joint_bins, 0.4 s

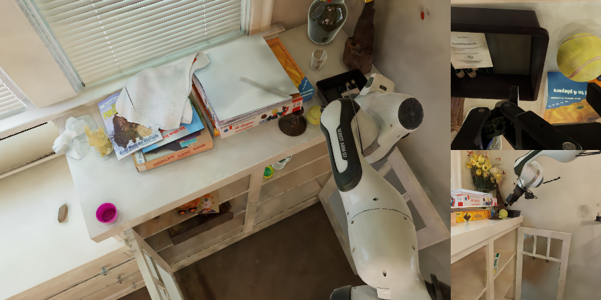R joints 10 47 -37 -73 59 143 -57, 856 -214 94, 63 1 -77, -13 99 -10, 76. Camera 353 269 979, 44 -11 -89, -25 -97 -1

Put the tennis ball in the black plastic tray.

144 124 120 118 118 131 137 223
